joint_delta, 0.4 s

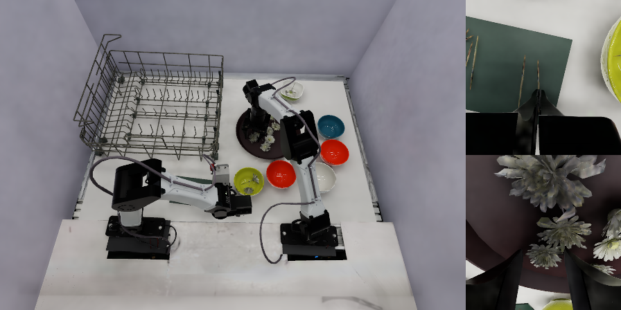R joints 24 138 114 -63 2 38, 398 -107 17, 5 -1 -100, -25 -97 0, 50. L joints -82 105 59 -44 -43 -89, 125 18 21, 66 9 -75, 12 -99 -1, 0. Camera -199 -21 976, 47 0 -88, 4 -100 2

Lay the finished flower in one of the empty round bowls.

R500500500499501500478 L500500500500500500499
